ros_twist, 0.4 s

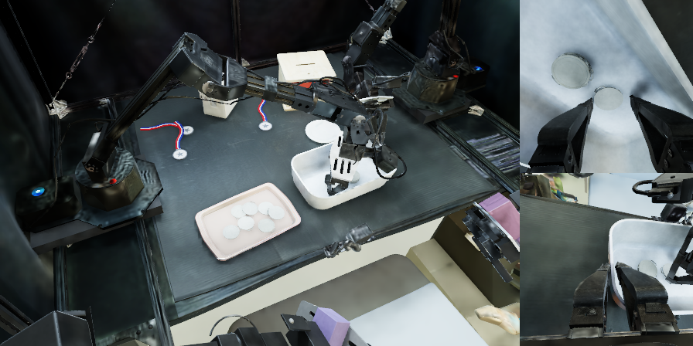R -144 -167 72, -86 8 -51, -3 98 20, 5. L -176 -22 16, 2 3 -100, -78 63 0, 46. Camera -635 377 680, 62 -28 -73, -41 -91 0

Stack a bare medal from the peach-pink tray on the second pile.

right_twist: {linear: {x: 0.000, y: 0.000, z: 0.000}, angular: {x: 0.00, y: 0.00, z: 0.00}}
right_gripper: {position: 0.001}
left_twist: {linear: {x: -0.002, y: 0.057, z: 0.157}, angular: {x: 0.01, y: 0.00, z: 0.10}}
left_gripper: {position: 0.048}
